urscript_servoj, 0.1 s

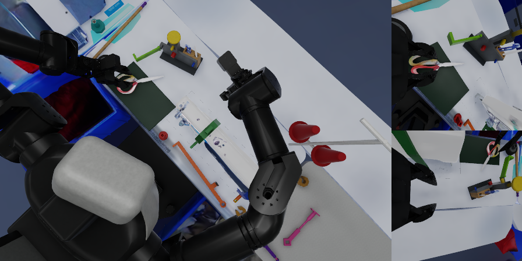R joints 76 -165 -64 -80 -67 45 33, 526 -10 170, 8 24 -97, 99 -9 6, 61. L joints -5 103 -60 -127 66 6 6, 268 346 58, 40 -31 -86, -61 -79 0, 36. Camera 263 -78 1104, 5 5 -100, 71 -70 0
servoj([1.3203, -2.8754, -1.1121, -1.3933, -1.1652, 0.7848, 0.5705]) # right
rq_move(87) # right
servoj([-0.0884, 1.8039, -1.0445, -2.2142, 1.1487, 0.1085, 0.1003]) # left
rq_move(156) # left

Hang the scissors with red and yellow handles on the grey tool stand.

rq_move(84) # right
servoj([-0.0854, 1.8064, -1.0436, -2.2121, 1.1462, 0.1068, 0.1013]) # left
rq_move(155) # left
